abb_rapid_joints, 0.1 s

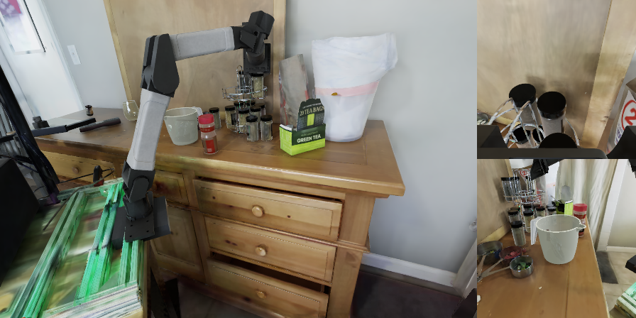R joints 17 117 120 -32 -44 -19, 485 261 222, 39 85 -34, 90 -43 -4, 41. Camera 119 -593 355, 26 85 -46, 94 -33 -8
MoveAbsJ [17.0,116.6,119.8,-31.9,-44.5,-18.8], vmax, fine, tool0;
g_MoveTo 40.9;

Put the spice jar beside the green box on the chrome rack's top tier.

MoveAbsJ [17.1,114.8,116.5,-29.8,-44.2,-18.9], vmax, fine, tool0;
g_MoveTo 25.3;
